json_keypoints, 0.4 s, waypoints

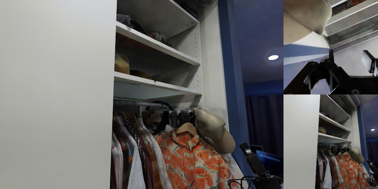R 355 -49 709, 43 5 90, -56 80 22, 53. Camera -11 579 821, 89 -43 16, -44 -90 0
{"arm": {"points": [302.7, -55.1, 601.4, 375.3, -77.7, 701.2, 333.9, -19.3, 717.6]}}

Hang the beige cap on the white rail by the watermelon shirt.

{"done": true}
